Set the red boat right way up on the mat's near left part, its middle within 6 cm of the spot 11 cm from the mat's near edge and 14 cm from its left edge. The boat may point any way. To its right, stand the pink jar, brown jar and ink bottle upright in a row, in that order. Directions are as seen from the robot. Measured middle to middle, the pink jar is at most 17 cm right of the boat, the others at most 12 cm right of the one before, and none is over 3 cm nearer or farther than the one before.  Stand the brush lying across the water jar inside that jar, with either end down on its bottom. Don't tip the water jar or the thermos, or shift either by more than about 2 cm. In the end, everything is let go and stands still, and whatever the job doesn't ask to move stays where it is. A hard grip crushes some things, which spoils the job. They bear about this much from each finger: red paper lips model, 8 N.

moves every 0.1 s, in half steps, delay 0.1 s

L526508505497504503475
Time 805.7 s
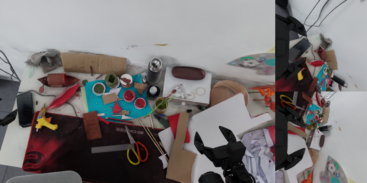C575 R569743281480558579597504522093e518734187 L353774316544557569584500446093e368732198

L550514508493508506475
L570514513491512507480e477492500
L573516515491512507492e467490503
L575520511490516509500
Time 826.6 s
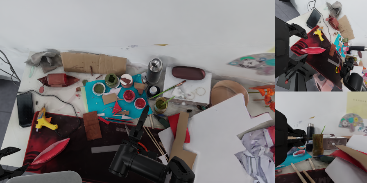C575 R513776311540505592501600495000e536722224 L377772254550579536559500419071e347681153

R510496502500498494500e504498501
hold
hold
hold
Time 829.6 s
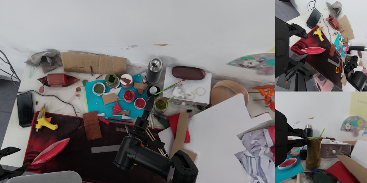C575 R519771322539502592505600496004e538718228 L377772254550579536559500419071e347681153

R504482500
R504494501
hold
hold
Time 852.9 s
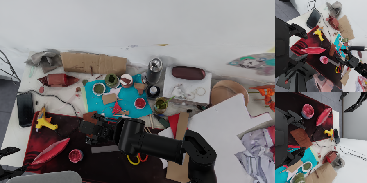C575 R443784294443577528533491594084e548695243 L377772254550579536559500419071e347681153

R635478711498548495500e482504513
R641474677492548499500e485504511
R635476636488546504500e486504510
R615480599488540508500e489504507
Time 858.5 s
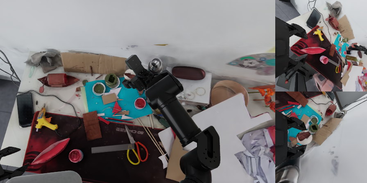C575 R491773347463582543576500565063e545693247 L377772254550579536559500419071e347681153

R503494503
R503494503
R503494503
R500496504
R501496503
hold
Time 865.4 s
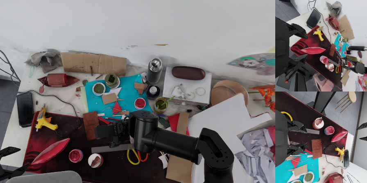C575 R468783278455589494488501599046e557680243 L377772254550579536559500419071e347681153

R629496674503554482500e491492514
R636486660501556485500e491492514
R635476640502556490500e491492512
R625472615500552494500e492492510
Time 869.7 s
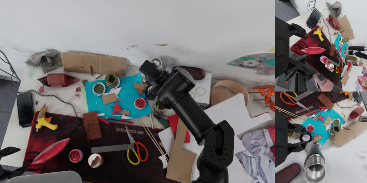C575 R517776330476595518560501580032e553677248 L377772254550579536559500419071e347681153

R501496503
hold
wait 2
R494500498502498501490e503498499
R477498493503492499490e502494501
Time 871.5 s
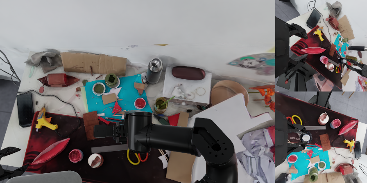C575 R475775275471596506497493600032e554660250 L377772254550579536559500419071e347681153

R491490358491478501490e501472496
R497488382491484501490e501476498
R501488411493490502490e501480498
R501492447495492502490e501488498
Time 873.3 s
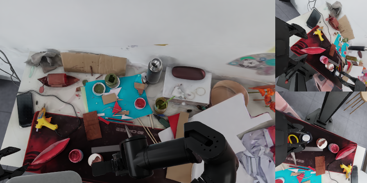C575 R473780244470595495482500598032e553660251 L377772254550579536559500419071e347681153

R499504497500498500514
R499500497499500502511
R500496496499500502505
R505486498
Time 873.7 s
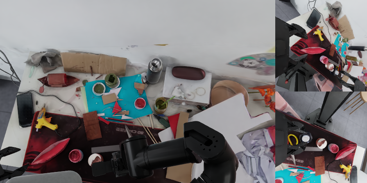C575 R473781244469595495481499598044e553659251 L377772254550579536559500419071e347681153

R504476500
R506472500
R506470502
R507470503
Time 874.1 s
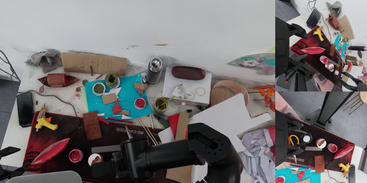C575 R474776243469595494481500598045e555656249 L377772254550579536559500419071e347681153

R506472502
R506472502
R506472502
R506482502
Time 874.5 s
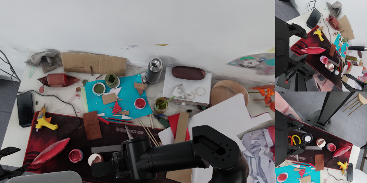C575 R475770243469595494481500598045e556652247 L377772254550579536559500419071e347681153

R504494501
hold
hold
hold
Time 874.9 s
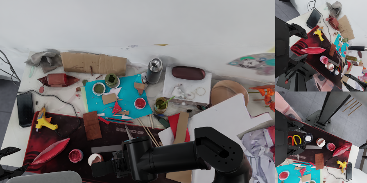C575 R475768244469595495481499598045e557650246 L377772254550579536559500419071e347681153

hold
hold
hold
hold
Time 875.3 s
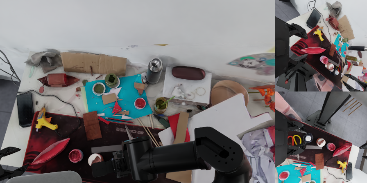C575 R475768244469595495481499598045e557650246 L377772254550579536559500419071e347681153

hold
hold
hold
hold
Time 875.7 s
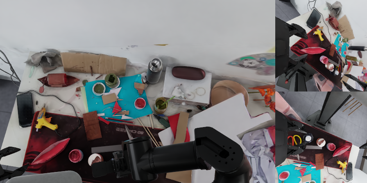C575 R475768244469595495481499598045e557650246 L377772254550579536559500419071e347681153

hold
hold
hold
hold
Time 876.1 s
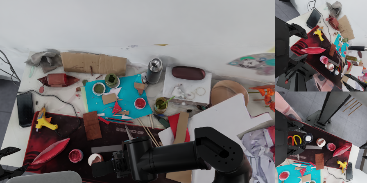C575 R475768244469595495481499598045e557650246 L377772254550579536559500419071e347681153

done
